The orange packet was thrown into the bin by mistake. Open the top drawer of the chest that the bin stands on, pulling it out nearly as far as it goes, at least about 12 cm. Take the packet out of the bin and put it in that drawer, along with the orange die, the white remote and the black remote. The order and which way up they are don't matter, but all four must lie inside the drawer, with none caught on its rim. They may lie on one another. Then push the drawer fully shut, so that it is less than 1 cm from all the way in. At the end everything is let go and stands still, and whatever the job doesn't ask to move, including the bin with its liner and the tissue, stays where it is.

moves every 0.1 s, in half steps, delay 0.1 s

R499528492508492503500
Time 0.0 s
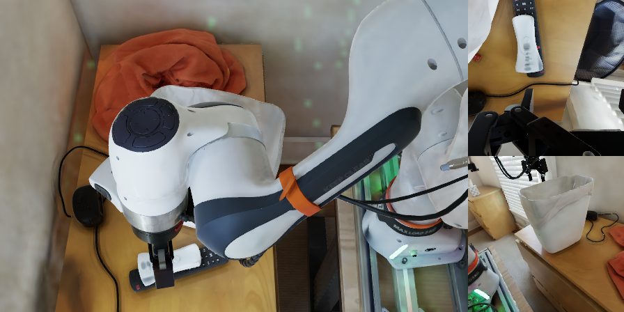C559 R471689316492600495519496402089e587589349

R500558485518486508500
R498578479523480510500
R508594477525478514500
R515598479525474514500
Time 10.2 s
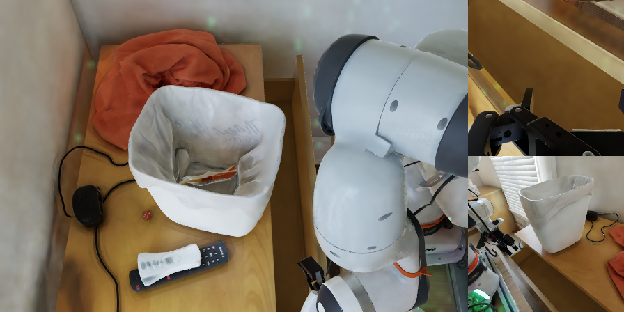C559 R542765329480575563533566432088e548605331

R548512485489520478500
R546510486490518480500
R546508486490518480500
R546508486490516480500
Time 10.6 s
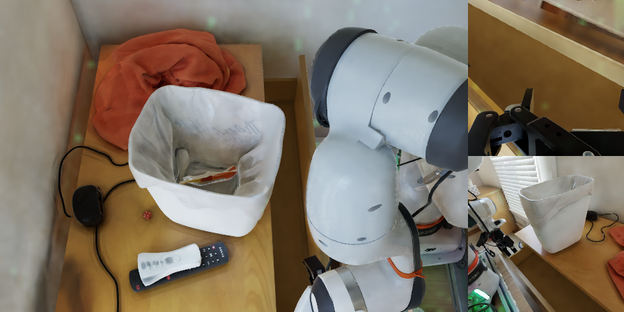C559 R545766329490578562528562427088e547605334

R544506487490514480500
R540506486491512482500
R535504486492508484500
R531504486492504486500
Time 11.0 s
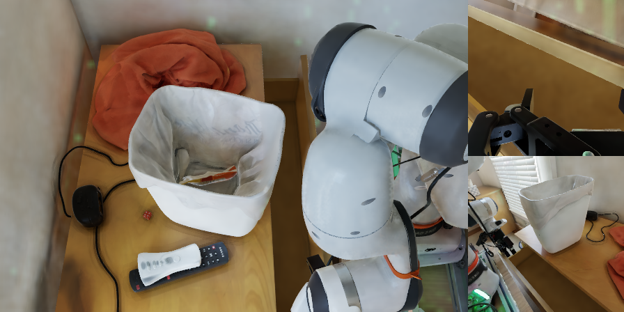C559 R547767329495579561526560425088e547605335

R531504486492502486500
R529502486493502488500
R525502488496502489500
R522502489496502491500
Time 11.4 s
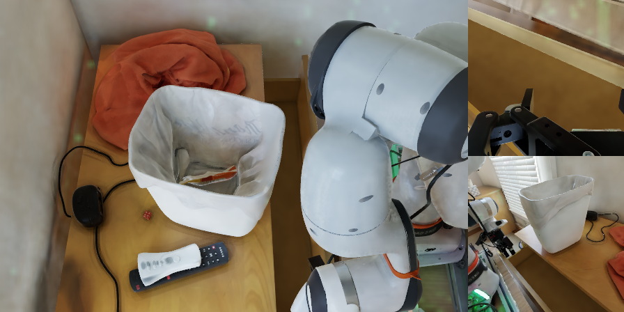C559 R549767328498580560528558423088e546605336

R516502492497502493500
R509502496
R506502498
hold
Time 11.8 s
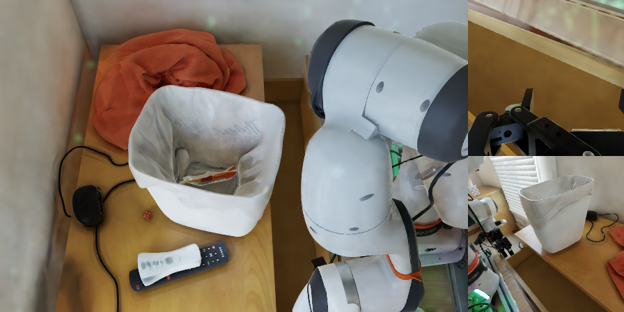C559 R551767327500581559529557423088e546605336

hold
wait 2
R488494498
R476488499
R457462500
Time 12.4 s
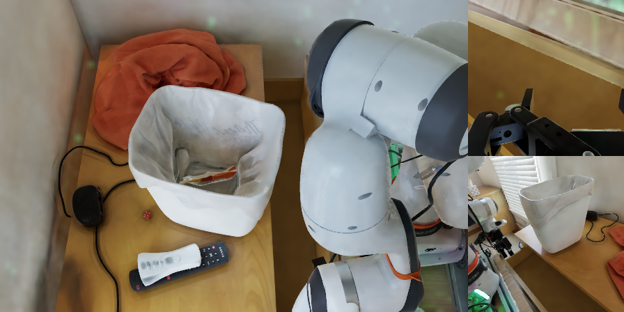C559 R551767327502581559529556422088e547604337

R437436499
R416404501501500508500
R399380505503500514500
R386374515509512522500
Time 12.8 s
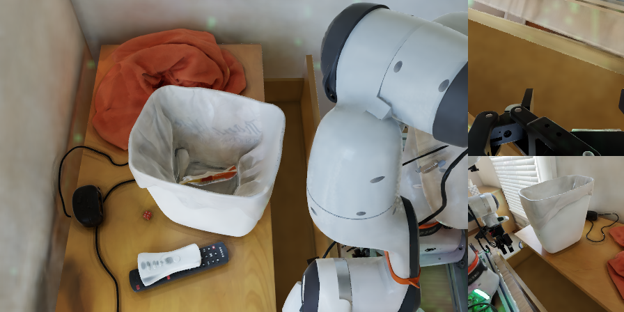C559 R547760324508582556529552420088e555600339

R378376524516524530500
R384396527518534534489
R393418523518538534489
R405440520514542535480
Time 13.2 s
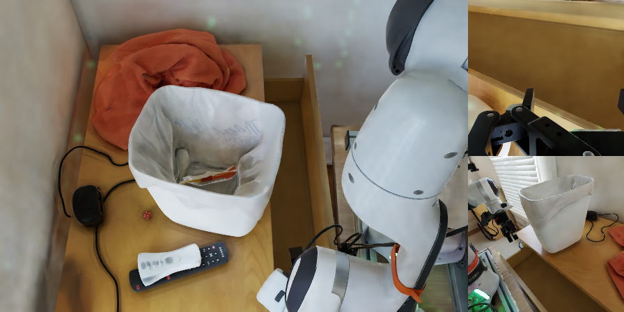C559 R534748326506581559514558419082e568594340

R413454519513546538489
R416460520509548539480
R416464520508546542489
R416468520507544545480
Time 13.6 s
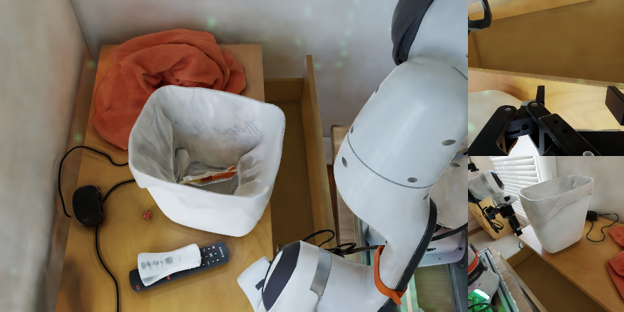C559 R524743327507580559487560421062e569593341

R415470525507542545489
R413472526505542545479
R413474526505542545488
R411478524505544545478
